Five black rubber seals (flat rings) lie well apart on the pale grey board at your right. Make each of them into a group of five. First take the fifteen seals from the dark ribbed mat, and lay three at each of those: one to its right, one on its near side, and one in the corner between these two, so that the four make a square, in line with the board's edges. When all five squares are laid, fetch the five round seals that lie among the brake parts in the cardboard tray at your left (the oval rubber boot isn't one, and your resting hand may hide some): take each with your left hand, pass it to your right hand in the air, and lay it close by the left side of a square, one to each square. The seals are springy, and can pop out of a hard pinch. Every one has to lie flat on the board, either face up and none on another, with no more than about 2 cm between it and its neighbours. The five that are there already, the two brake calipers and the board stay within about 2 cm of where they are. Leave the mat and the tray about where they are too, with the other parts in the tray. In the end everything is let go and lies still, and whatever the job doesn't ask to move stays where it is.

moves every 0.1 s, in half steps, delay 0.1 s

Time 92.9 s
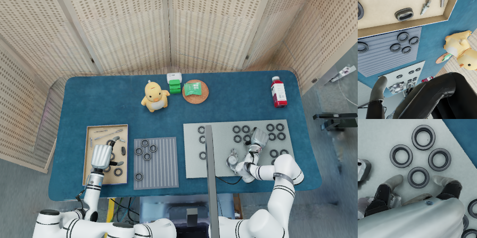C569 R597828348479597515559500580055e606735289 L433793323560568542484458589102e397726245

R438436492502474492500
R403438486505458490500
R377454481507446488500
R371466479509444486500
R361482474507442486500
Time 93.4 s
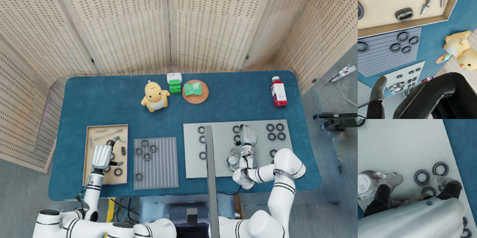C569 R573815345484598513526492596055e601729294 L433793323560568542484458589102e397726245

R359490474505440484500
R359496474507440484500
R357498474507440486500e445504519
R359504474505440486500e443498515
R359506476505442488500
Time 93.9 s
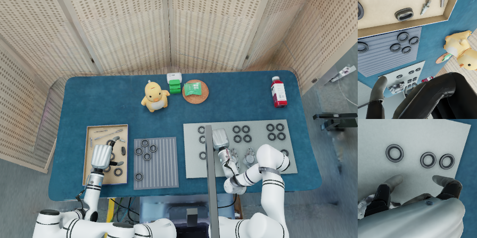C569 R537814339491599511472487595055e587728299 L433793323560568542484458589102e397726245

R359510474507440486500
R359512472507440484500
R361516472507440484500
R361516472507440486500
R363522472505440484500
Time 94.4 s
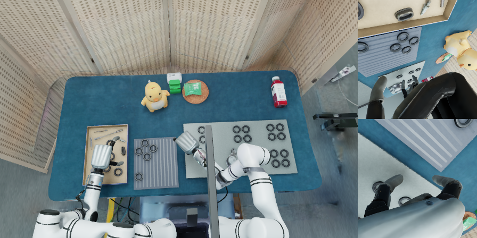C569 R505816333497599514430488570055e571726301 L433793323560568542484458589102e397726245

R363524472505440484500
R367526472507444486500
R375530473507446484500
R397534476507454486500
R419534485509462488500
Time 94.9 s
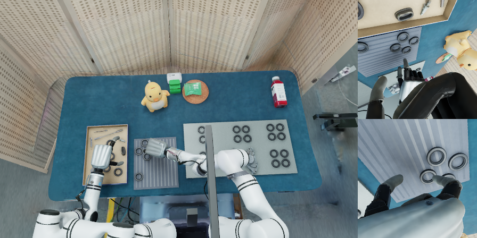C569 R472823327501598517404496528055e553727298 L433793323560568542484458589102e397726245

R451532489506476492500
R472526496506484494500
R488518495502492496500
R496506498504496498500
hold
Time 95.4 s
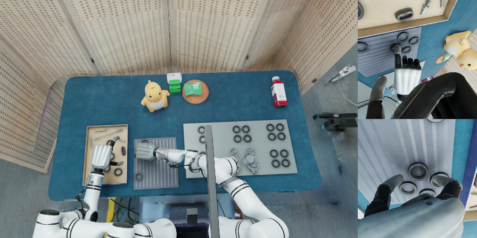C569 R462829325502598521401500512055e544735292 L433793323560568542484458589102e397726245

hold
hold
hold
R500512500
R500526500
R502526498
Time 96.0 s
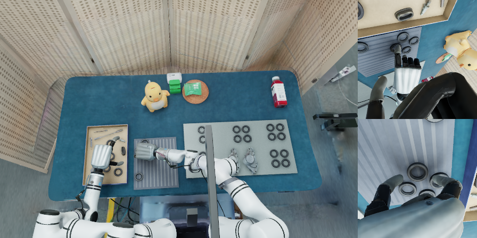C569 R462831325502598520401499513055e544737291 L433793323560568542484458589102e397726245

R500518496
R500510500502498500489
R500508498500498500489
R500506498500500500489
R500504500502500498493
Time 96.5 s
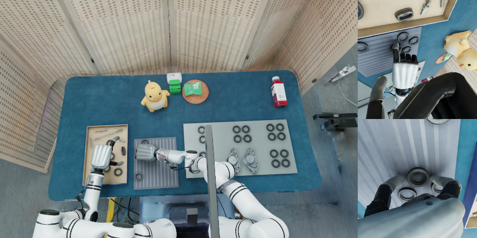C569 R462833325502598521401499512044e543741289 L433793323560568542484458589102e397726245

R500502498500500500494
R500504498
R500496498
R500486496
R500458500
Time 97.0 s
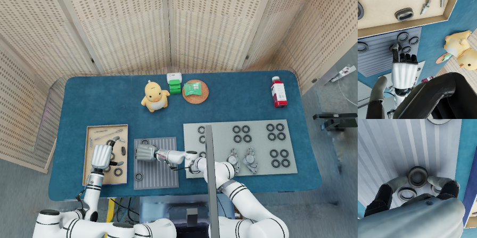C569 R462833324502598521401500512037e544739290 L433793323560568542484458589102e397726245

R498432504
R496450506
R498482502
hold
hold
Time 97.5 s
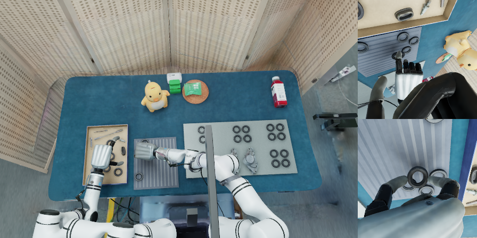C569 R462825324502598521401500512037e546731294 L433793323560568542484458589102e397726245

R500498504
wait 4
R520494509500506500500
R537488516500512500500
R570486530496526500500
R594486539496534502500
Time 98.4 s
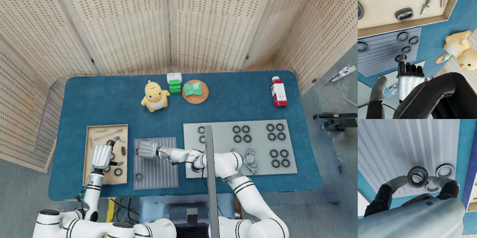C569 R470823328505597523402500520037e552727297 L433793323560568542484458589102e397726245

R615490549494540502500
R625492555498542502500
R629494557500542502500
R629496555498542500500
R629500555500542500500
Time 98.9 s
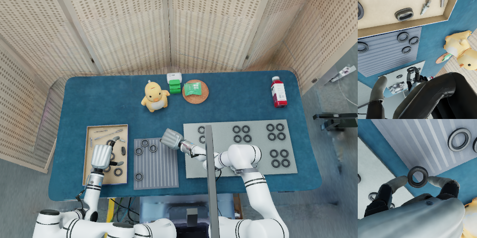C569 R498821340510598518413500550037e565722302 L433793323560568542484458589102e397726245

R629502555500542500500
R629508553500542500500 L501514512494502502460
R629508555500540500500 L501528524486502503460
R625514551500538500500 L500552544476504505477
R621518551500538498500 L499568558468506506492
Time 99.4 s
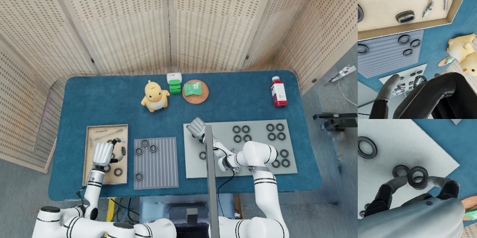C569 R534822356516598513440500580037e578722302 L434799328559573534487467593058e398725251

R596528539500532498500 L500576566463508510500
R572536530500524500500 L500578566463508510500
R535540510498512500500 L499566556467506508500
R512538499 L502558544474506507500
R498526496500500500527 L500540528482504505500
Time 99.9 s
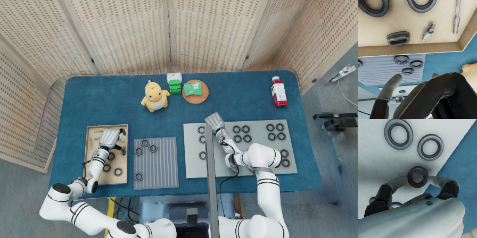C569 R549830363519598510455500589037e582727301 L434817343556582508493495600054e404722266

R500516496500498500527 L501528516488502505500
R500506498500500500513 L500514506
R500504498500500500505 L500504502
R498502498
hold
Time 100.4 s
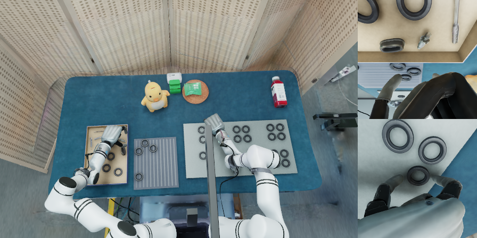C569 R549832363519598510455500589055e582730300 L434820345554584503494500600054e407723270

hold
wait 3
R498488498 L520500495502504504500
R498476498 L539500490502508508500
R518456497500506504500 L577502484501512510500
R537442490500512508500 L597506479501514516500
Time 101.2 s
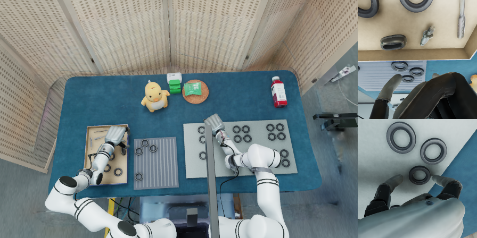C569 R550828361517598509456500590055e586726300 L441821343547588501501499600054e409723273

R580440474497524518500 L618514473499516516500
R610444460497534526500 L620520471499516516500
R635454452496538528500 L600524474499512512500
R635460448496538530500 L579526478499510510500
R637470448494540530500 L545526487500506508500
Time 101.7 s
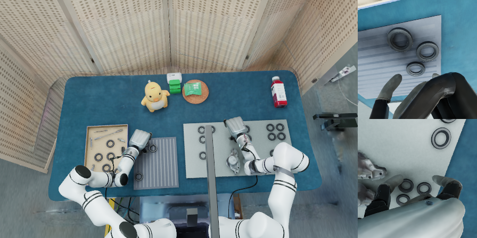C569 R576815350495600503483496598055e605715293 L466826337532595496514499599053e417726281

R635474448494538528500 L529522492
R615482454495532522500 L506514498
R596488461495526516500
R562492473497516512500
R543494482498510506500
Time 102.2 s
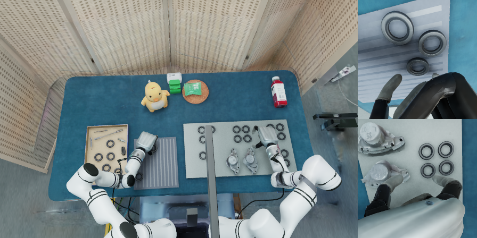C569 R602810340476597503511500599055e621709281 L470829336531595495515500599053e421730283

R519498491
R508498496
hold
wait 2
L500510498
L500522498
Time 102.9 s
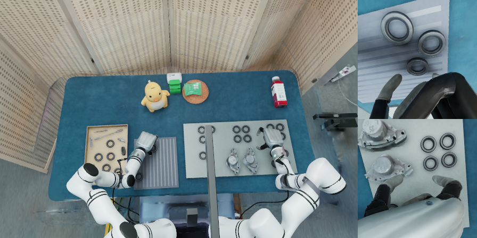C569 R604810339475597503512500599055e623708278 L469830336531595495515500599053e421731283

L500524498
L500518498
L502510498500500500494
L502506498500500500494
L500504500500500500490
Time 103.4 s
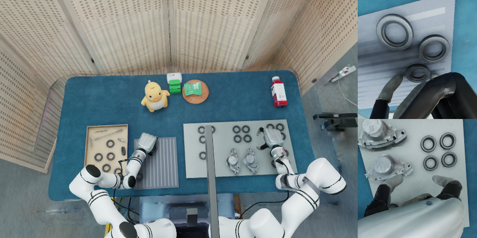C569 R604810339475597503512500599055e623708278 L470834336531595495515500599048e422734283

L498504500500500500492
L500502498498500500493
L502502498
L502494498
L500486498
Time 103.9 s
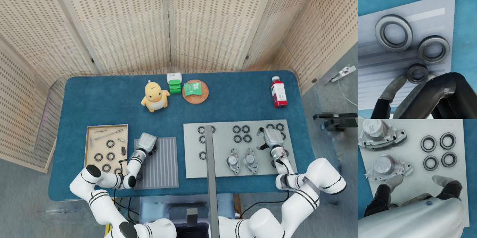C569 R604810339475597503512500599055e623708278 L469834336531595495515500599036e422733283

L500458500
L500434502
L500452508
L498482506
hold
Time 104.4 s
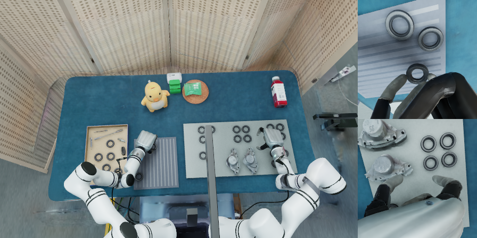C569 R604810339475597503512500599055e623708278 L469825336531595495515500599036e420726284

hold
hold
L520492503500508496500
L542486506498516492500
L577484516499530490500
L603484520497538486500
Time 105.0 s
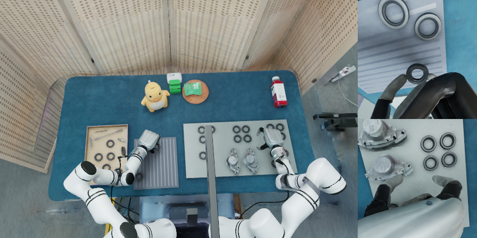C569 R604810339475597503512500599055e623708278 L476823337534594491524501597036e422725285

L627488521497540488500
L633494522496538492500
L641496520498532496500
L637502520500526500500
L643504518500516502500
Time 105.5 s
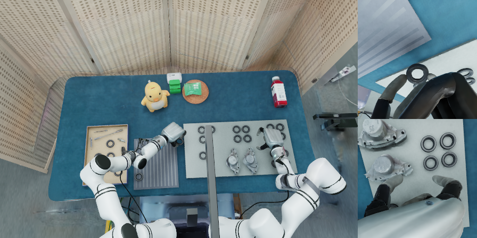C569 R604810339475597503512500599055e623708278 L512820343537590476554500584036e439728292

L641510520504512506500
L639516514506504508500
L629522513507498512500
L604532508505494510500
L578540506506494508500
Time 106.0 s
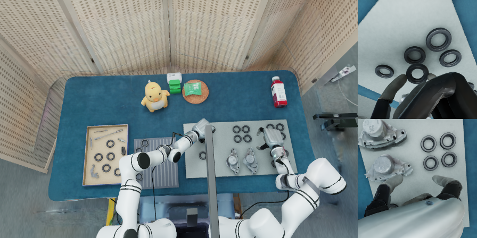C569 R604810339475597503512500599055e623708278 L542824348529594481556500583036e467731295

L538544498502496506500
L514538495
L500524500500500500528
L500512498500500500528
L500504500500500500514
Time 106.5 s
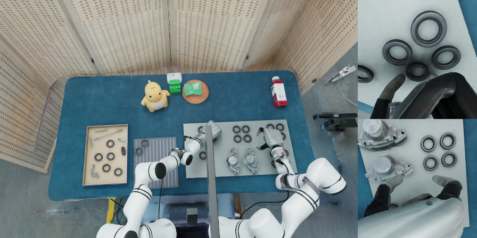C569 R604810339475597503512500599055e623708278 L549832349526595483555500584052e480739290

L502502500500500500505
hold
hold
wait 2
L500488498
L500476500
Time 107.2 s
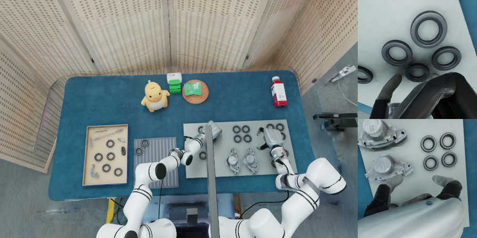C569 R604810339475597503512500599055e623708278 L550832348526595483555500584054e479739290

L472464504502490498500
L446460503502480496500
L402468500500464494500
L372474499500452492500
L352484496501446490500
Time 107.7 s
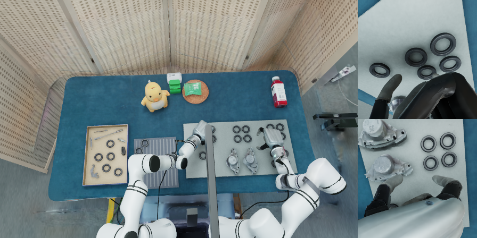C569 R604810339475597503512500599055e623708278 L532824347533594489534499594054e471729295

L350488495503446490500
L348496495500446492500
L350498495500446492500
L350500494503446490500
L350504492503446490500
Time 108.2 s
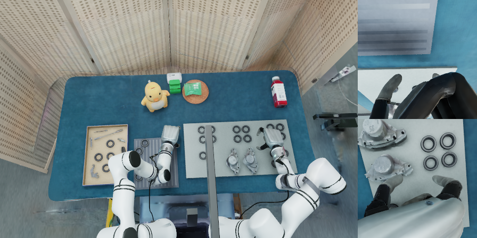C569 R604810339475597503512500599055e623708278 L495823345543590509486497599054e454730296

L354510492500448492500
L358512494500450492500
L382514495500458494500
L402516494500466496500
L438518498500478496500
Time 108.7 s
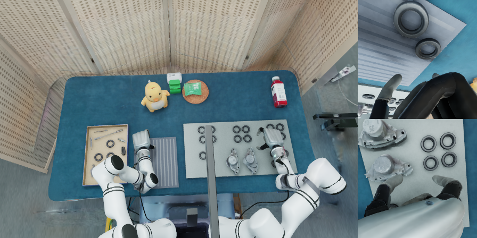C569 R604810339475597503512500599055e623708278 L463827343542587526448500586054e441735292

L458518500500486498500
L484512499500494498500
L496504498
L500500500
hold
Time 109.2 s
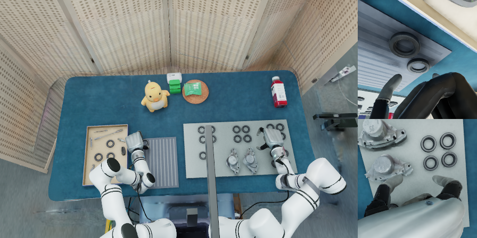C569 R604810339475597503512500599055e623708278 L458829343541587528443500582054e438738290

L500512500
L502522502
L502524498
L500518498
L498512500500500500488
L500506500500500500488
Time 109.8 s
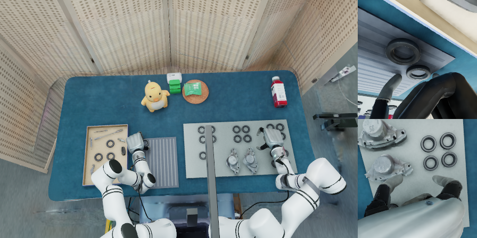C569 R604810339475597503512500599055e623708278 L458834343541586529443500582054e439741289

L500504500500500500488
L500504498500500502492
L498502498500500500493
L498504498500500500495
L498496498
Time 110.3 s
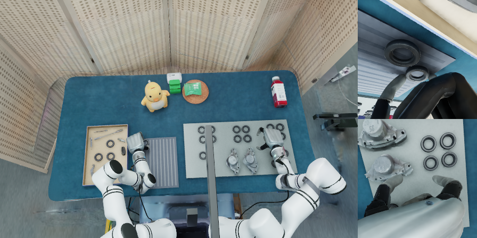C569 R604810339475597503512500599055e623708278 L458834343541586529443500582036e439740290

L500486498
L498458500
L498432504
L496452506
L498482504
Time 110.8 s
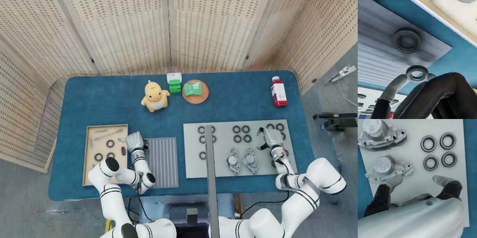C569 R604810339475597503512500599055e623708278 L458825343541586529443500582036e437735291

hold
hold
L498498502
L498498502
L498498502
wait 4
L518494497500506500500
L538486494500514500500
L577486486500526500500
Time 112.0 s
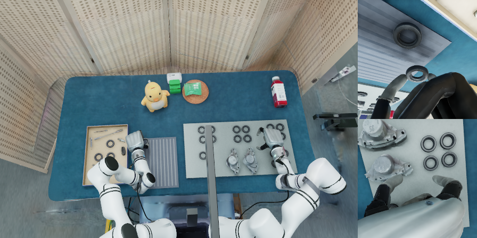C569 R604810339475597503512500599056e623708278 L462824342542587527447500585036e438734292

L601488482500536500500
L626492475498544500500
L632494471498546500500
L640498470498546498500
L638502470498548498500
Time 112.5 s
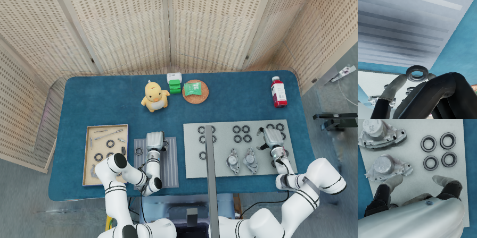C569 R604810339475597503512500599056e623708278 L492821337549587510481500598036e447732295

L638504472500548498500
L636504472500546500500
L638508470498546500500
L638510472498548500500
L630518473498546500500
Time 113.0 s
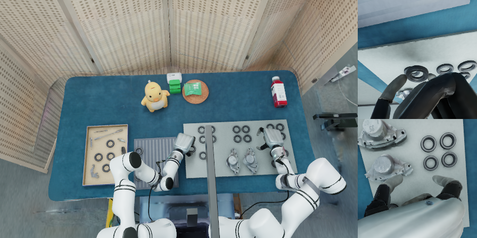C569 R604810339475597503512500599056e623708278 L527822331549587489523500597036e460732296

L624522473498544500500
L598532475498534500500
L575540480500526500500
L539542486500514500500
L515536491
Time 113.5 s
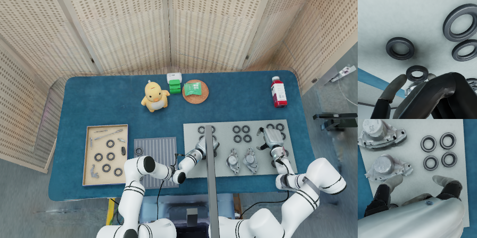C569 R604810339475597503512500599056e623708278 L549829327544587476548499587036e470736294

L500524496498500502527
L500514496498500502527
L500508498498500500513
L500506496500500500505
L498504496
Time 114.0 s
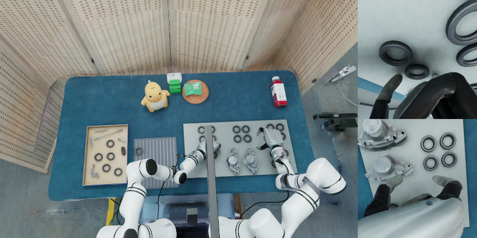C569 R604810339475597503512500599056e623708278 L549832327544587476548500588053e471739292

L500502496
L500504496
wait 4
L500488500
L500478500
L478466505500494500500
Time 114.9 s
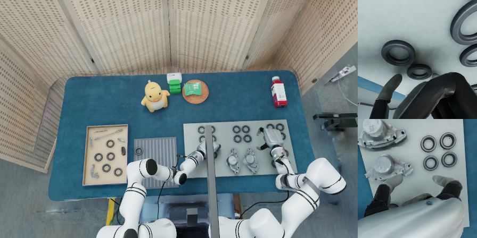C569 R604810339475597503512500599056e623708278 L549831326543587476549500587053e470738293

L456462507500488502500
L415466511500476504500
L385474512502466506500
L365484512501462510500
L363486512501462510500
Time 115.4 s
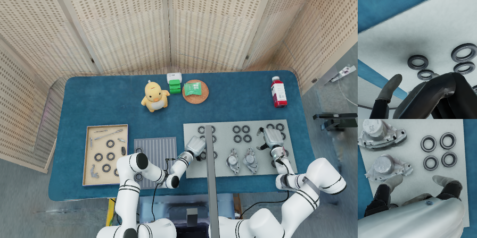C569 R604810339475597503512500599056e623708278 L527824327544589485528502596053e461731296

L359490512502460508500
L359494510502460508500
L359498510499460510500
L359500512499460510500
L357502510502460508500
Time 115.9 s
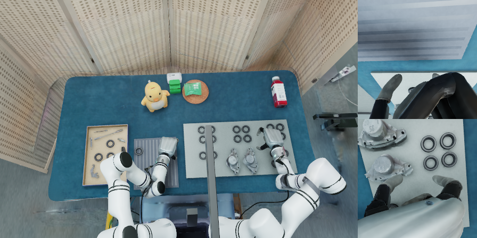C569 R604810339475597503512500599056e623708278 L492823329539592500493503600053e447731295

L357506508502462508500
L363510508499462510500
L369510509499464510500
L393512510502470508500
L409514509502476506500
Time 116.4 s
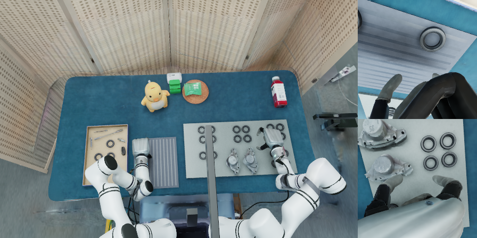C569 R604810339475597503512500599056e623708278 L459826331530595511462501593053e435732291

L444516505502484504500
L464518502500490502500
L488512499
L494504500
hold
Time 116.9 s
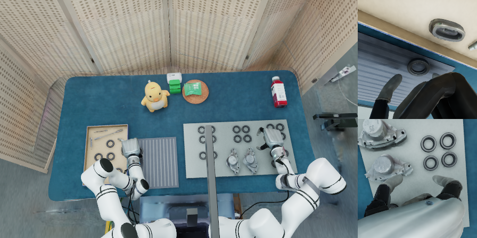C569 R604810339475597503512500599056e623708278 L451829332528595514455500589053e432734289

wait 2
L500510500
L500522500
L502524498
L500518498
L500510500500500500489
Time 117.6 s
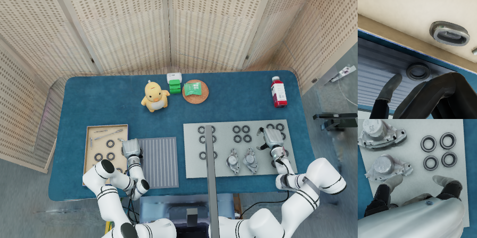C569 R604810339475597503512500599056e623708278 L450833332528595514455500589053e433737288

L502506498500500500489
L502504500500500500488
L500504500500500500491
L500502500500500500493
L502502498
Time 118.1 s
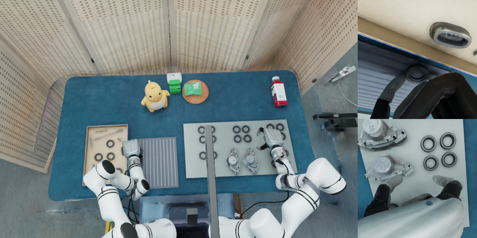C569 R604810339475597503512500599056e623708278 L450834332528595514455500589038e433737288

L500494498
L500486498
L498458500
L500434502
L498452506
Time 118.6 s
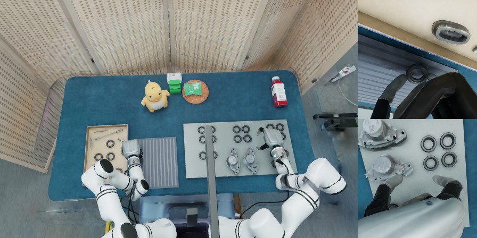C569 R604810339475597503512500599056e623708278 L451827331528595513455501589036e432734289

L498482504
hold
hold
hold
L522492495500508502500
L545486491500516502500
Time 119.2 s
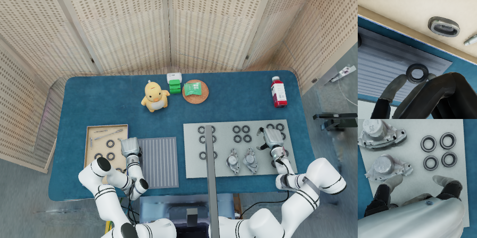C569 R604810339475597503512500599056e623708278 L452824331527595513456500590036e432731290

L587486481500530498500
L616486473500540498500
L638490468500546500500
L644494466500548500500
L648498462500550498500
